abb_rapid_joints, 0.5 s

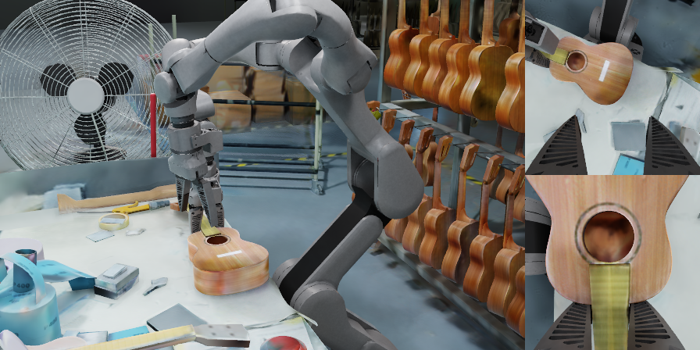R joints 39 -40 -116 -132 82 -71 -10, 294 -114 36, -1 0 -100, 100 3 -1, 65. L joints -88 34 149 -115 -25 -19 -56, 384 141 232, -12 -3 -99, -36 93 1, 115. Base. Camera 731 1522 853, -33 -88 -34, -94 35 0
T_ROB_R: MoveAbsJ [39.4,-40.4,-115.6,-132.2,82.2,-71.1,-9.6], vmax, fine, tool0;
T_ROB_R: g_MoveTo 65.3;
T_ROB_L: MoveAbsJ [-88.5,34.4,148.8,-115.0,-25.0,-19.3,-55.6], vmax, fine, tool0;
T_ROB_L: g_MoveTo 115.3;
Set_base [0.0,0.0,0.0];

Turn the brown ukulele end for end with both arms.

T_ROB_R: MoveAbsJ [43.9,-37.4,-121.8,-131.3,84.6,-65.6,-10.9], vmax, fine, tool0;
T_ROB_R: g_MoveTo 25.5;
T_ROB_L: MoveAbsJ [-90.4,36.9,150.6,-116.1,-23.2,-20.5,-55.4], vmax, fine, tool0;
T_ROB_L: g_MoveTo 120.0;
